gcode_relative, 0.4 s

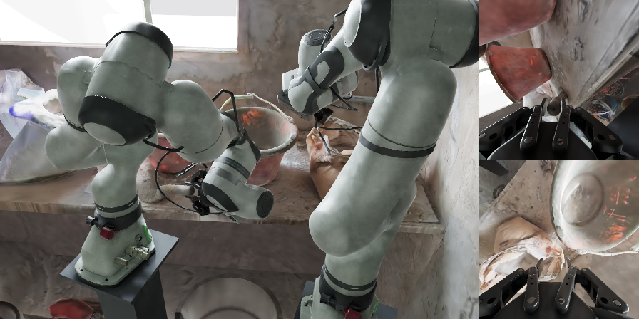R 511 -80 236, 43 8 -90, 33 91 24, 54. L 216 213 74, 37 83 -41, -45 -22 -86, 36. Camera -624 -311 849, 76 32 -56, 39 -92 0

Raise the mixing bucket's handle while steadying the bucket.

T1 G91 G1 X0.0 Y0.0 Z0.0 A0.0 B0.0 C0.0 S54.4
T2 G91 G1 X-5.9 Y-13.7 Z7.8 A0.0 B-2.0 C0.3 S56.4
